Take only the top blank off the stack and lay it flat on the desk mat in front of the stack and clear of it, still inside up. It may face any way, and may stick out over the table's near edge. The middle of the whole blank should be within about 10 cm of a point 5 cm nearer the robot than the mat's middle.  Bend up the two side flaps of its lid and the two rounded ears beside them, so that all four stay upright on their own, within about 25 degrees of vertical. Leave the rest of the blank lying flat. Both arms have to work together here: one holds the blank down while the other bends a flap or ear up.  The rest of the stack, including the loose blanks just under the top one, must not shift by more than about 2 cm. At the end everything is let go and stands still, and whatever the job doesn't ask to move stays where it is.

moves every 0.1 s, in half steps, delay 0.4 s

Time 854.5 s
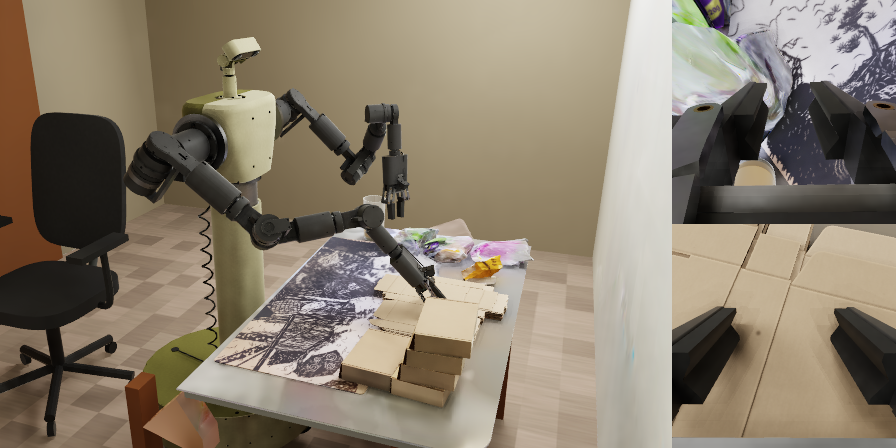C520 R580709651565575492488500401060e460646625 L556683764504599486422494437029e532646822

R471506509 L498500473497516497500
R475506507 L500500477497512497500
R475504507 L498500477497514497500
R472504510 L497500475497516497500
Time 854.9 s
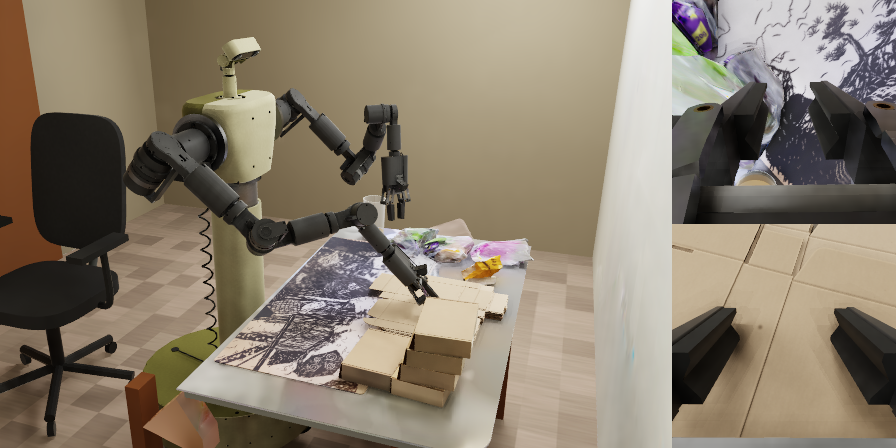C520 R575710653565575492488500401060e458649622 L556682759505598482415495447029e532645821

R476504509 L498498477497514497500
R475506507 L500500477497514497500
R471504509 L498502473497514497500
R473504508 L498502477497512497500
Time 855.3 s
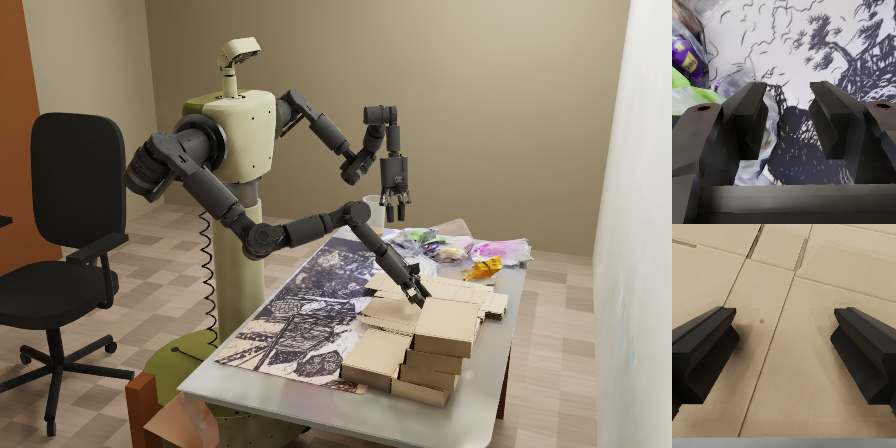C520 R570709655565575492488500401060e456651621 L555682754505598479410495457029e532645819

R475506507 L498500477495514498500
R474506510 L499502475495514498500
R474504510 L500502477497514497500
R484504504 L500500487499508498500
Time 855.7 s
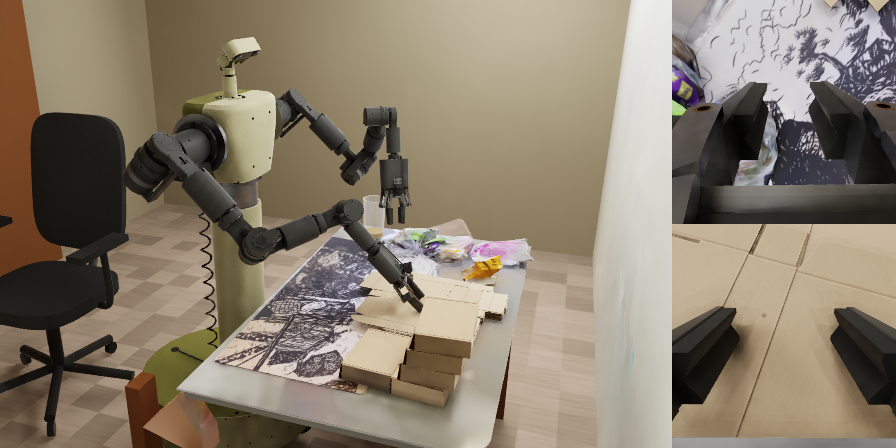C520 R565709656565575492488500401060e453653620 L555682749505597476406496467029e533645818

R494496500 L498500488497506499500
R494488500 L498502484497510499500
R494486500 L498502484497510499500
R498486501 L499502485497508499500
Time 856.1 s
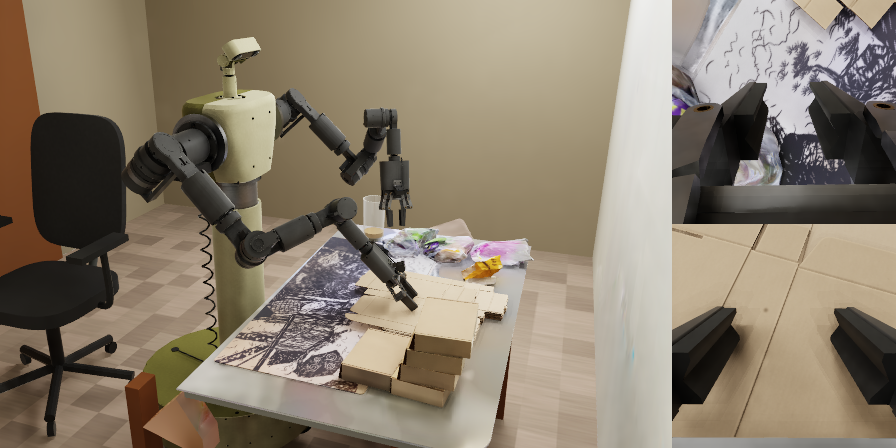C520 R561710658565575492488500401060e452655619 L555683745504596474403497475029e533645817

R500488500 L500500487499508498500
R498488501 L498500490499506498500
R496488501 L499500492
R496490501 L500502494497504499500
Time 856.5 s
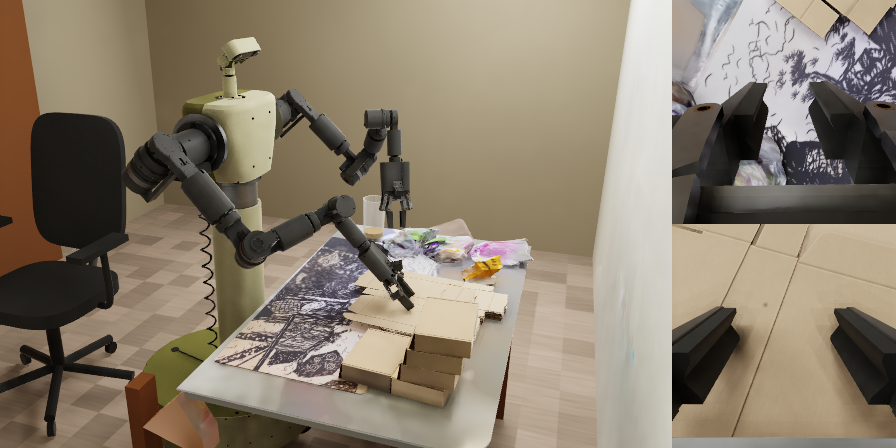C520 R559708658564576492487500401060e452655618 L555683742503596471402498482029e533644816

R498492501 L500502494
R498492501 L500502494500504500500
R496492501 L500500494
R496494501 L500500496
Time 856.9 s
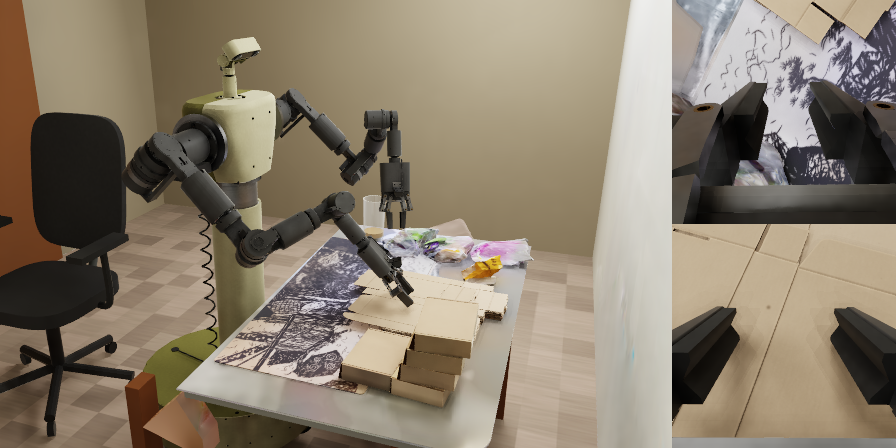C520 R559706658564576492487500401060e452654618 L554683740503595470401499486029e533644816

R498494501 L500500496499502498500
R498494501 L499500496
R497496499 L499500496498504501500
R500496500 L500500496
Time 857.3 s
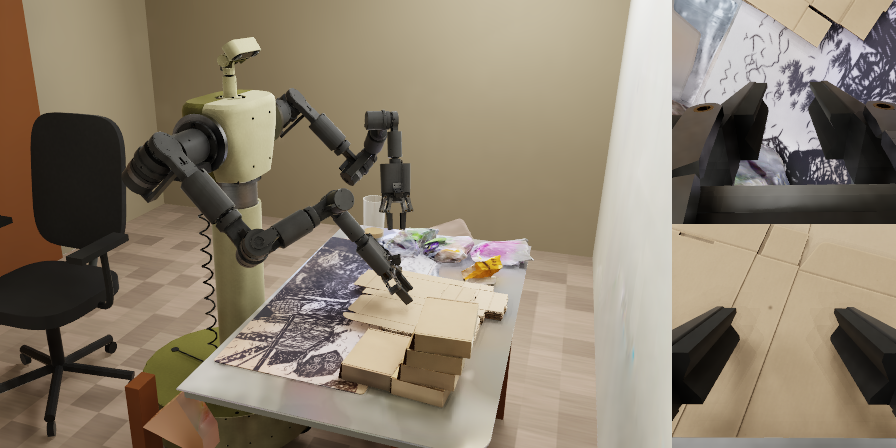C520 R558705659564576492487500401060e453654618 L554683739503595470401499487029e533644815

R500496500
R498496501 L499500498
R498496501 L499500496499502498500
R498494501 L499500496
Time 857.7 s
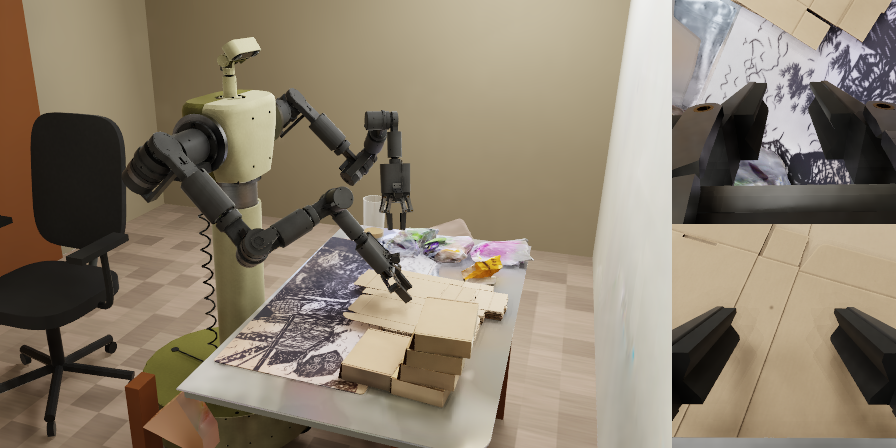C520 R558704659564576492487500401060e453654618 L554684738503595470401499490029e533644815

R500494500 L501502497e505492507
R500496500 L500502496500502500500e505492507
R498496501
R498496501 L499500496500502500500
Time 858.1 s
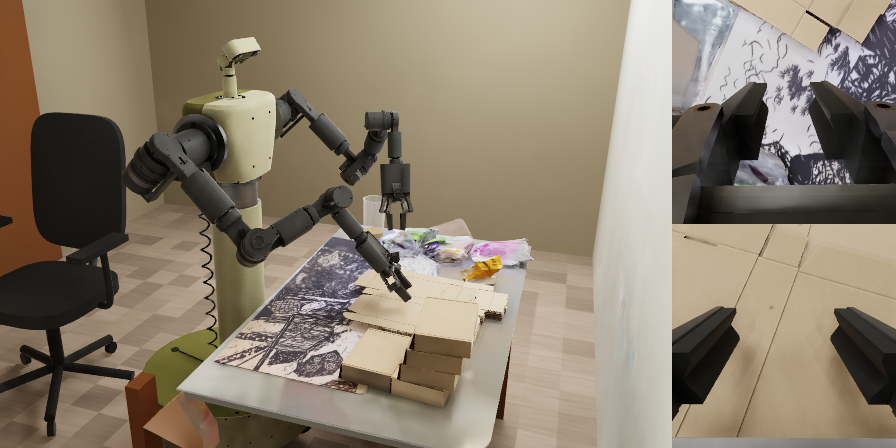C520 R557703659564576492487500401060e453653618 L554683738503595469400500490029e533644815

hold
hold
hold
hold
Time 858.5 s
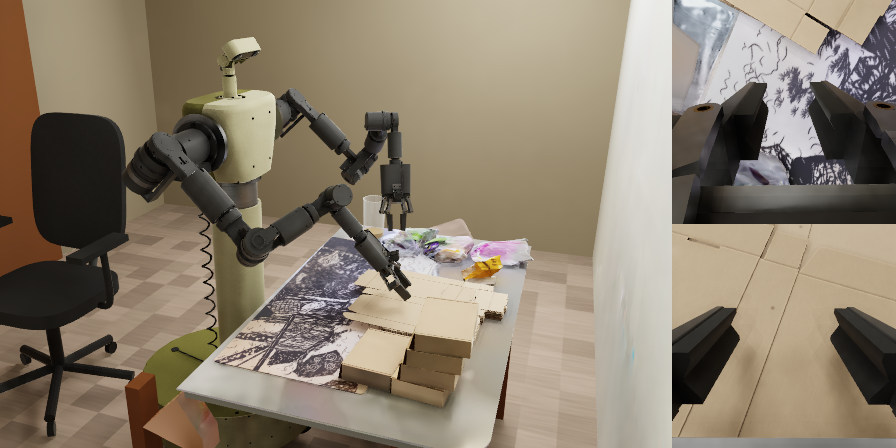C520 R557702659564576492487500401060e453653617 L554684737503595469400500491029e533643816

hold
R497498503e502498499
R492496514e506494498
R484492527504502500500e509488497
R474492539509502501500e512482491
R464490547509502501500e514478491
R453494545507504502500e517472489
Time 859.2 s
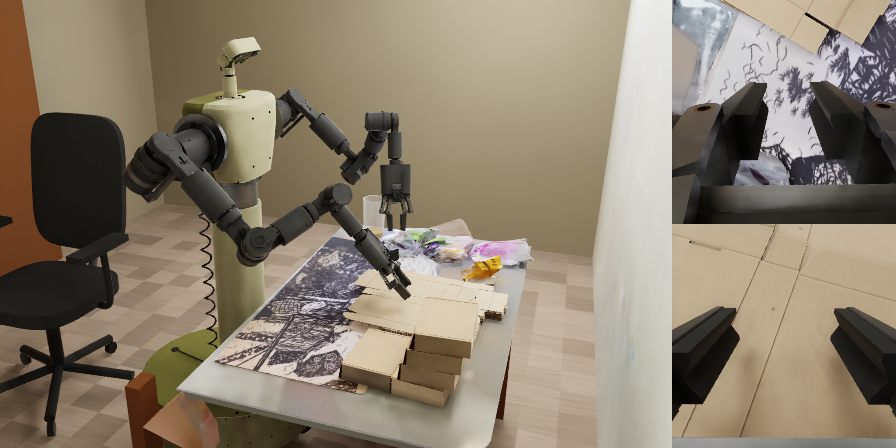C520 R556701660564576492486500401060e454652617 L554684737503595469400500492029e533643816

R443500542506504504500e519468489
R436506534506506504500e519466489
R429512522504508505500e520462486
R426516506500508506500e520458486
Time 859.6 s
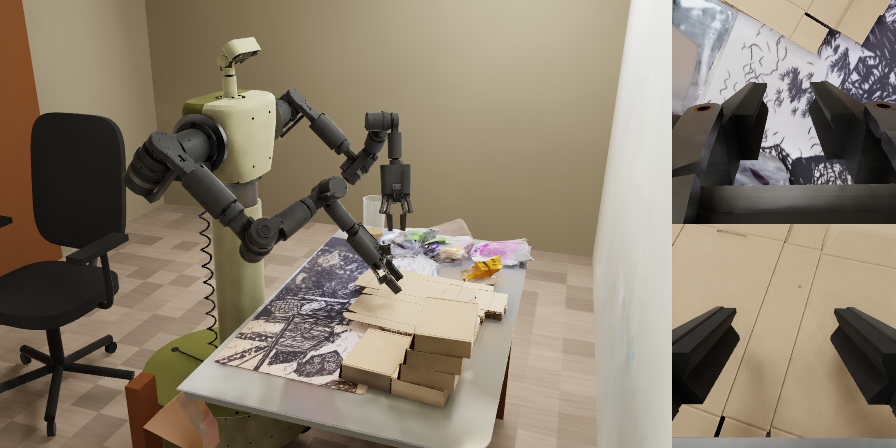C520 R549700669563578495483507402060e456648615 L554684737503595469400500492029e533643816

R422520491498510507500e519456487
R423522475496512506500e519458487
R429522462494514507500e515458490
R433520452491514505500e515460490
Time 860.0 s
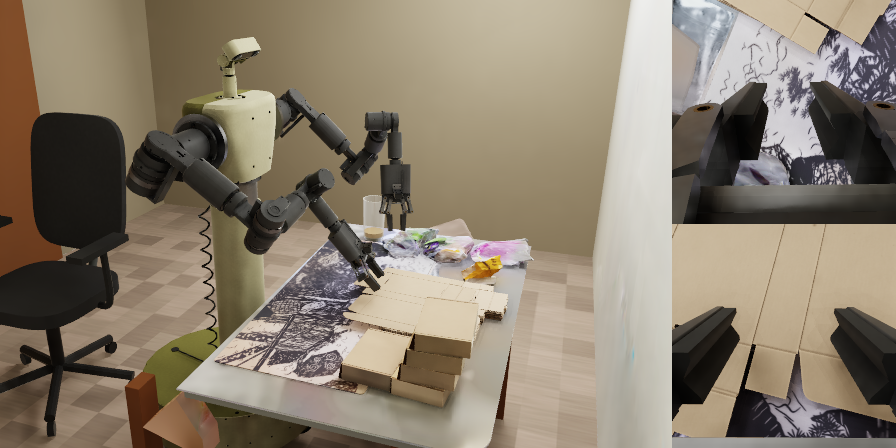C520 R534702674559580494476510404060e460640612 L554684737503595469400500492029e533643816

R441516445491514503500e512462491
R450512446490512502500e510466492
R460508451492510501500e508472493
R471506462494508500500e506478493
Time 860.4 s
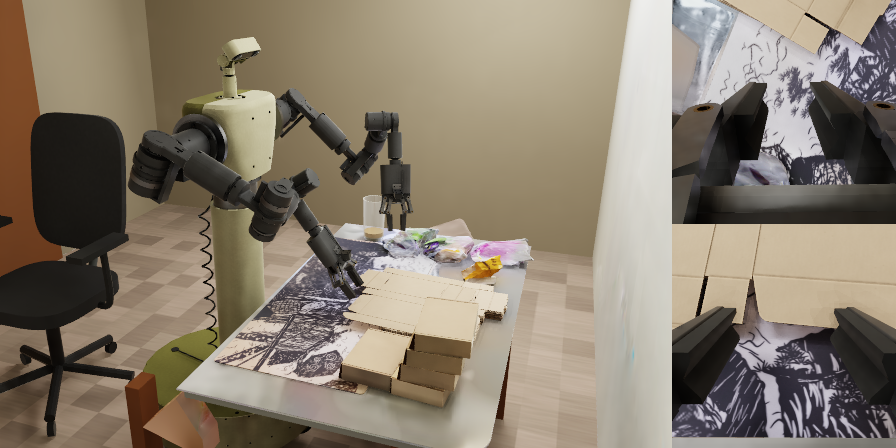C520 R518707667554583485465506407060e464631610 L554684737503595469400500492029e533643816

R485502476e503488497
R495500491e501496497
hold
hold
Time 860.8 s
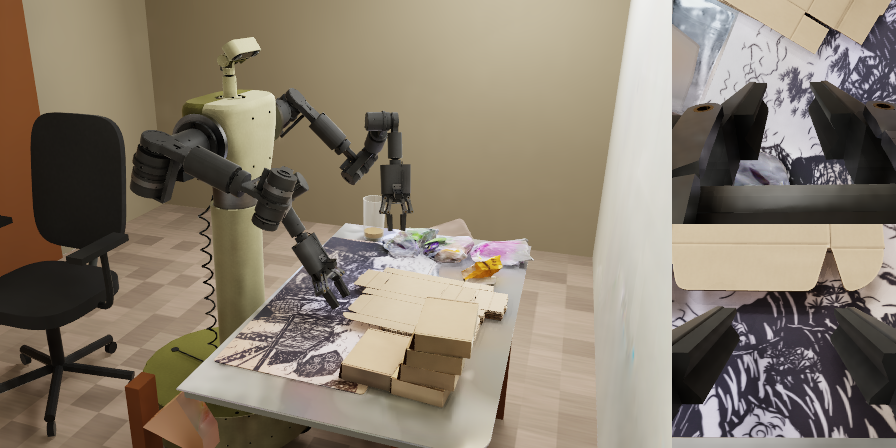C520 R509710656552582476457501410060e465626609 L554684737503595469400500492029e533643816

hold
hold
L502502493497500499500e499502498
L503508469494498500500e495508491
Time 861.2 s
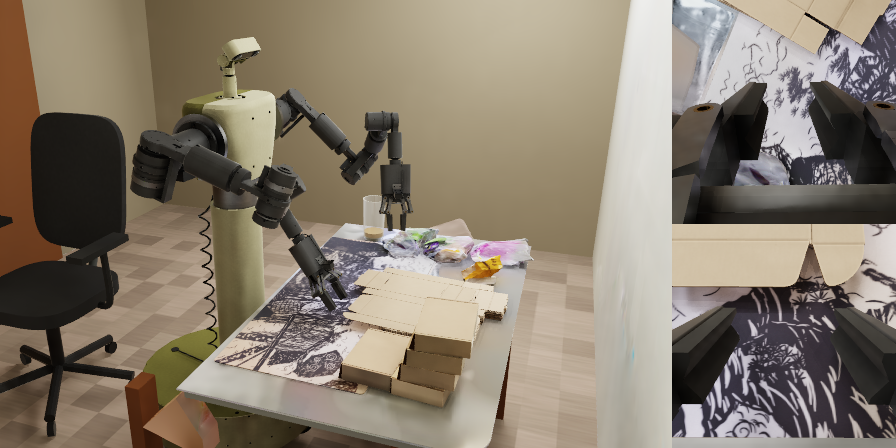C520 R508709656552582475457500410060e466624608 L554684737503595469400500492029e533644815

L505518438488494502500e490514478
L506528412484492502500e484522468
L508536390482490503500e478528459
L508540373477488502500e473530450
L507540363474488499500e466534449
L504540362475488496500e463532446
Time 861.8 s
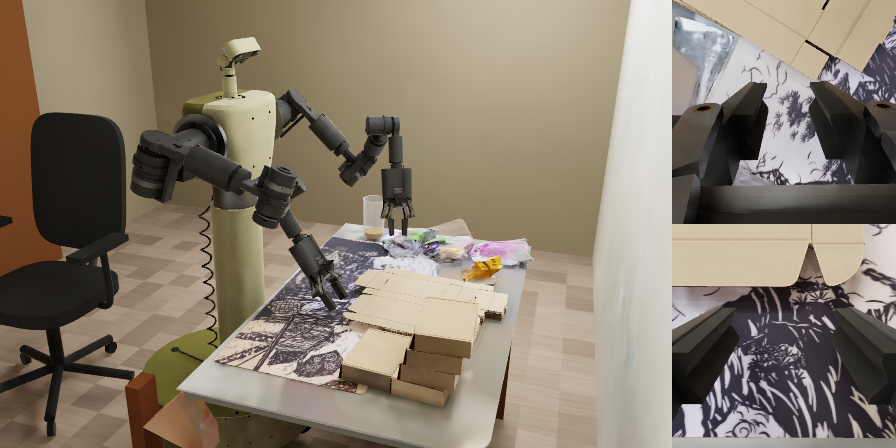C520 R508709656552582475457500410060e466624608 L555687725503592461401499489029e531646811

L498538358475490496500e457532441
L492534358473492495500e453530443
L484526365474494493500e453526447
L474520371476498492500e450522446
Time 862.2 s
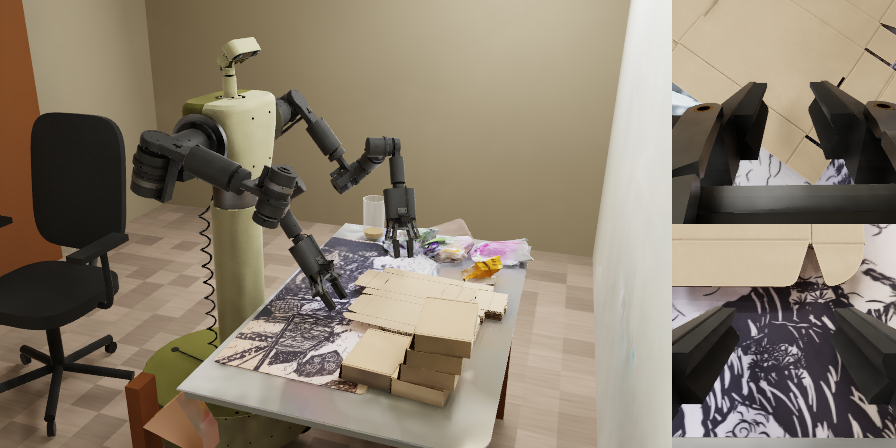C520 R508709656552582475457500410060e466624608 L557695696508584446402496480029e525652801

L468508384478500491500e454518451
L464504396478500491500e457514458
L462498409479502491500e461512463
L463496428485504493500e467508469
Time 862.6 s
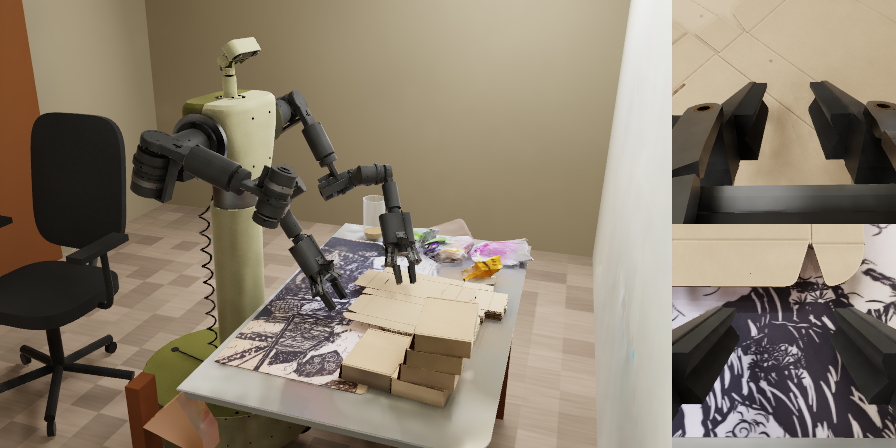C520 R508709656552582475457500410060e466624608 L555701667514571431403496476029e515658789

L470494447488504496500e476504477
L481496471493502498500e484502487
L491498488e494502496
hold
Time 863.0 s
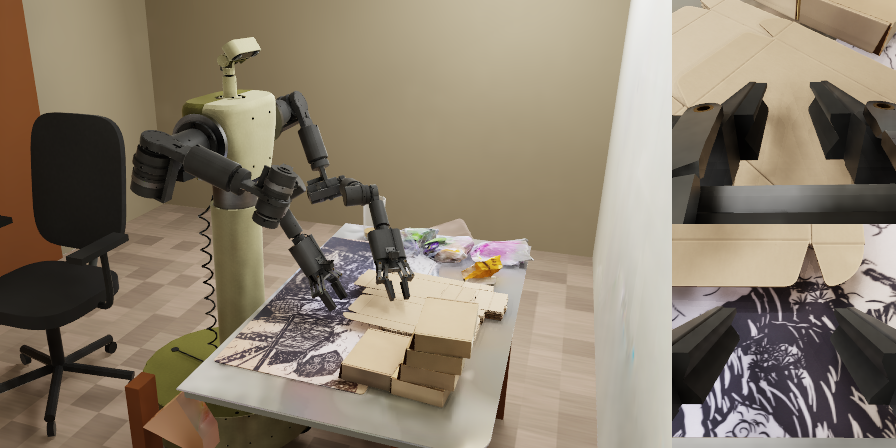C520 R508709656552582475457500410060e466624608 L547701648517560422403499478029e507660781

hold
hold
hold
R506510498 L503512501500500500471
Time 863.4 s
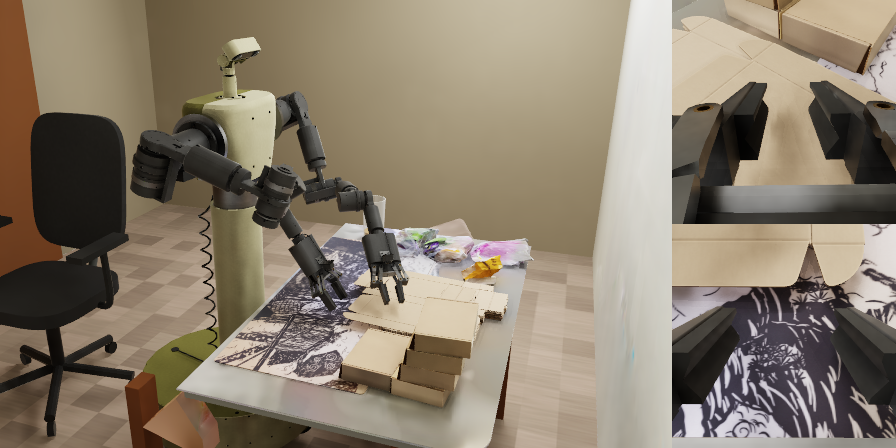C520 R508709656552582475457500410060e466624608 L545701644517557420402499479029e505661779

R509522497 L504524500500500500471
R511526494 L504528500500500500481
R509522495 L504524500
R511516494 L503522501e511496507
R514512493 L501524504e512498508
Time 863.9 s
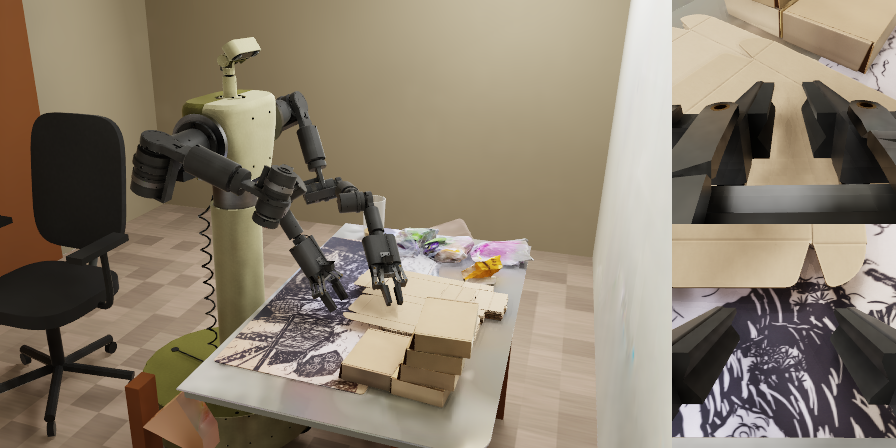C520 R509711655552582475456501410060e465625608 L545703644517557420402500479000e505661779

R518508491 L504518505
R518502491 L501512504
R512488493 L501506502
R509478495
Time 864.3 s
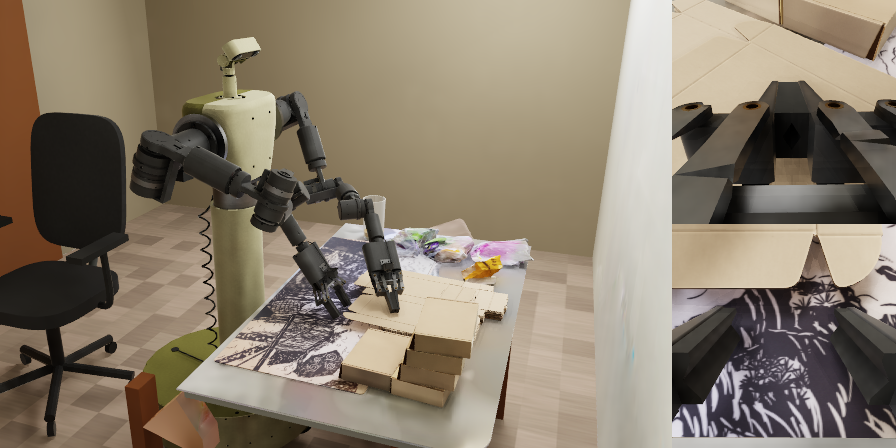C520 R512715654552582475457501410060e465626607 L546707643517556419402500479000e505661779

R509474497 L501504502
R509472497 L501504502
R508482497
R511484496 L499504503
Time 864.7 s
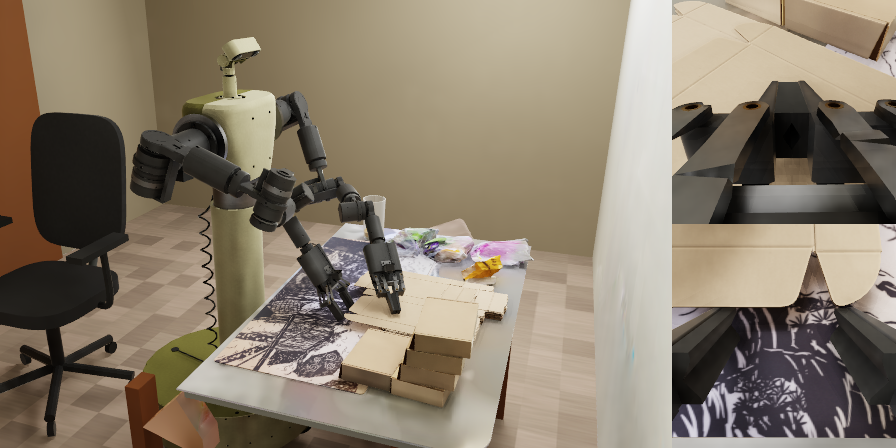C520 R514714652552582475457500410060e465625606 L546707643517555419402500479000e506661780

R514482493
R512486493 L499504503
R516490492
R524492489
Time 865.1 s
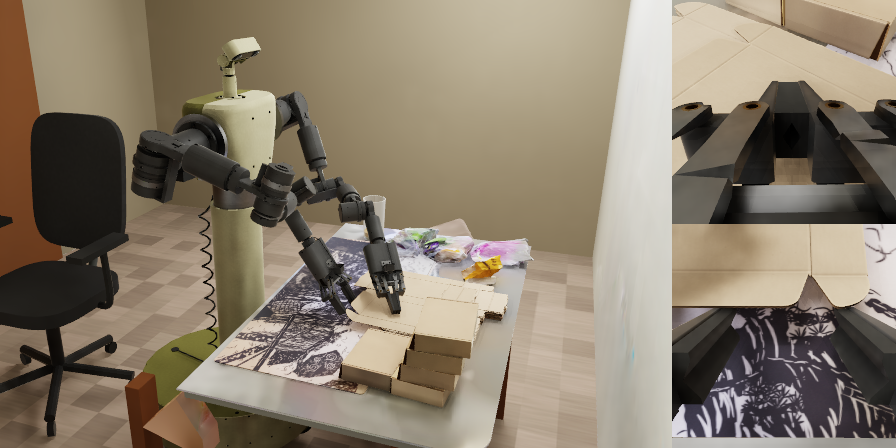C520 R515710652552582475457500410060e465622605 L546707643518555419402500479000e506661780

R524494489
R512496493
R506498498
R495492504 L499490498
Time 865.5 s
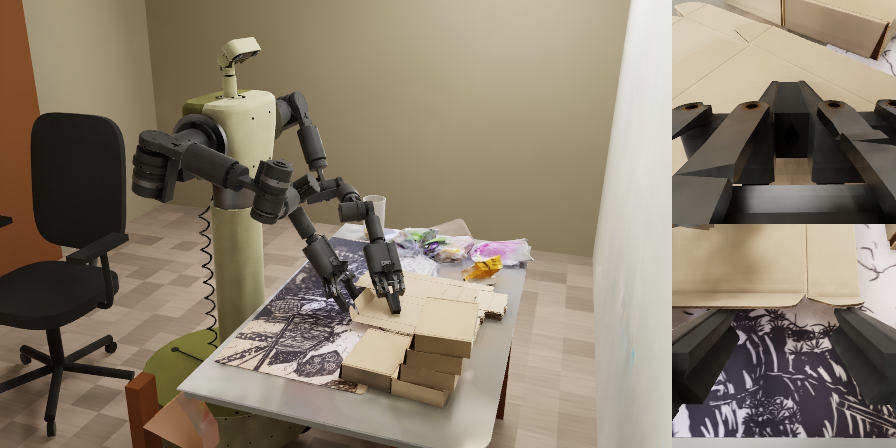C520 R519707650552582475457500410060e465620604 L546707643518555419402500479000e506661780

R486484507 L499482498
R484480508 L499478498
R488484507 L499482496
R493482505 L503480501
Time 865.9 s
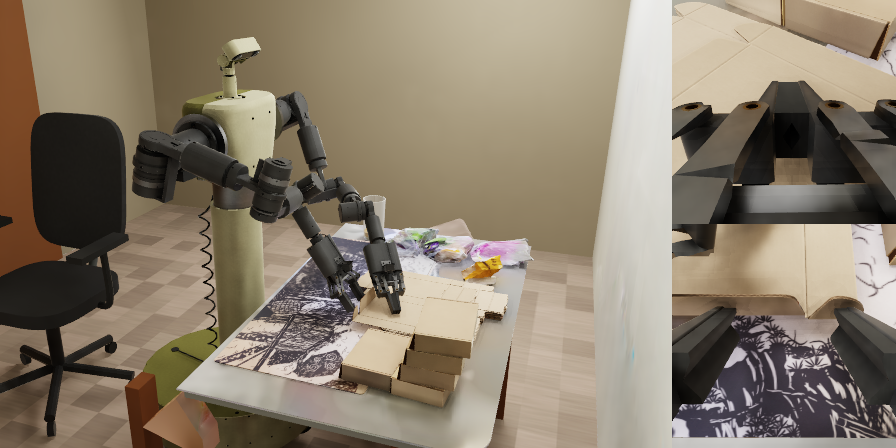C520 R521706649552582475457500410060e465619603 L546707643517556419402500479000e506661780

R495476504 L505474507
R496472501e508472504 L505470507
R498478501e506474504 L504478505
R504488505498486505500 L508486510
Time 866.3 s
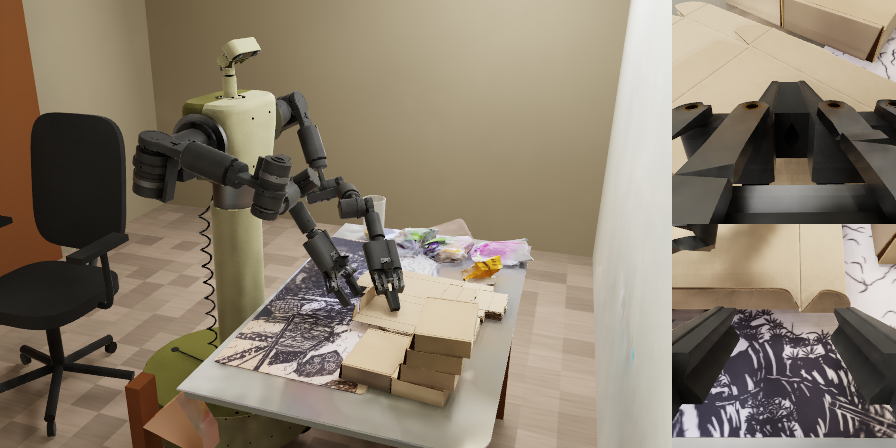C520 R518703650552582475457500410060e466617603 L546705644517557420402499479000e507660780

R507496508496472512500 L509490518500502500500
R509498507497468514500 L510492520e523494521
R508498505496468512500 L511492519502504499500
R508498505496470512500 L511490519
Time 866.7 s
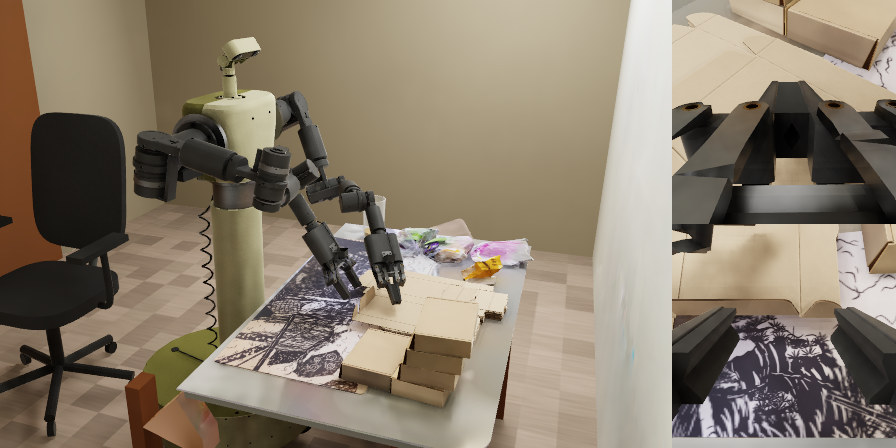C520 R517698652552583477461499408060e466612602 L547701646517557420402499479000e509660782

R508498505496470512500 L511488517499504498500
R510498505496468512500 L511492519
R511498507498468511500 L511490519500502500500e505502513
R509498507499468513500 L509490518500504500500e504502511
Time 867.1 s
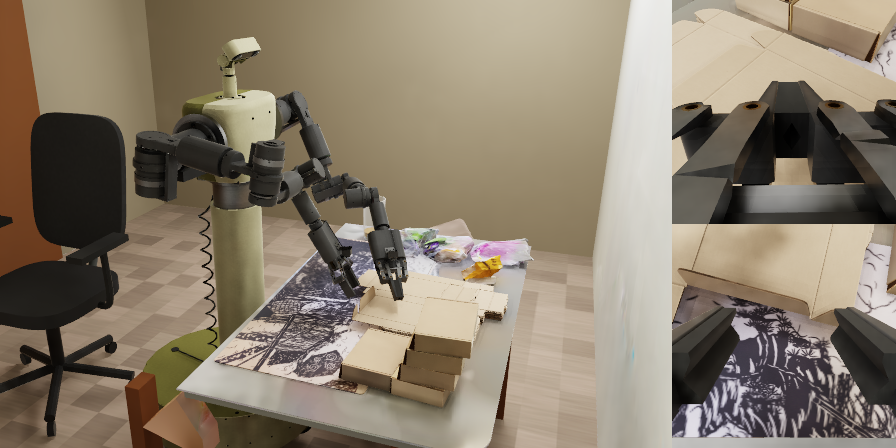C520 R519698653547587486486492401060e464607598 L549699651516558420402499481000e513659786

R508498505497468514500 L511490519
R509496507496470512500 L511490519500504500500
R509496507496470512500 L511490519
R509498507496468512500 L511490519502502499500
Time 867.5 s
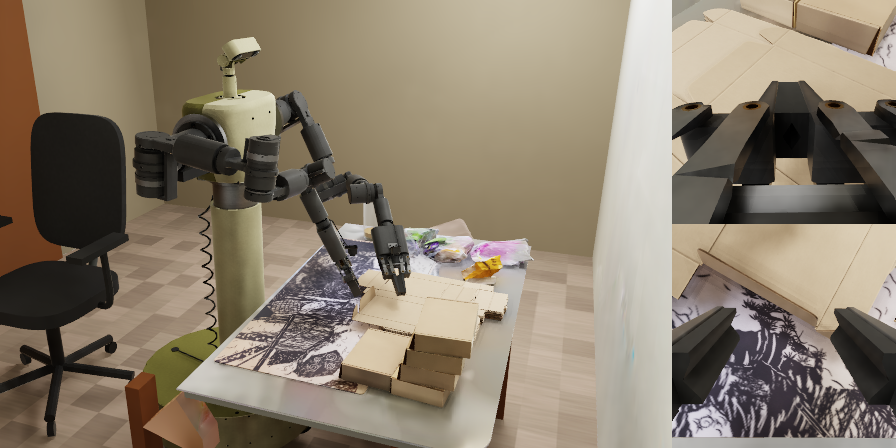C520 R521698654541591495512489401060e463604594 L550698655513558420401500484000e515659790

R509498507499468513500 L510492520502504499500
R507498508497468514500 L511490519
R507498508496472512500 L511490517500502500500e501502508
R503498508498484507500 L506494511e496504501
